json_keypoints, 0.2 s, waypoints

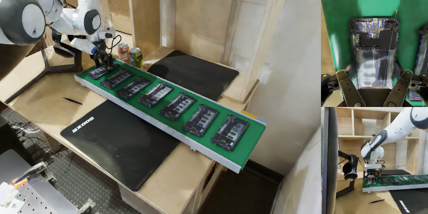R 692 322 54, 0 0 -100, -4 -100 0, 76. Camera 102 -468 646, 60 44 -67, 59 -81 -1
{"arm": {"points": [691.6, 322.1, 173.8, 693.5, 369.8, 53.7, 689.7, 274.2, 53.8]}}

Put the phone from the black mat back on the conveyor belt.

{"arm": {"points": [690.5, 321.3, 186.8, 692.5, 375.2, 66.7, 688.2, 266.9, 66.9]}}
